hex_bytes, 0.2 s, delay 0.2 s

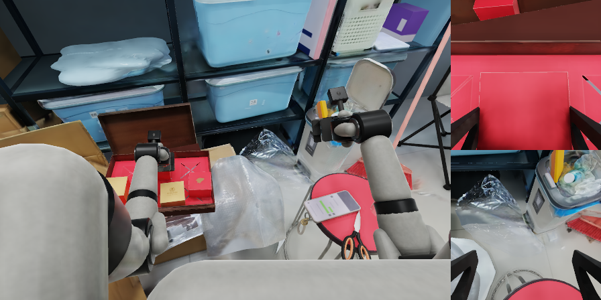R 326 454 537, 11 65 75, 98 -19 2, 89. L -255 641 549, -14 82 56, 99 8 14, 78. Base. Camera 697, 0 72 70, 100 1 0

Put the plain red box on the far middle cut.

80080080080080080002681D83F8177EF7FF80428E800800800
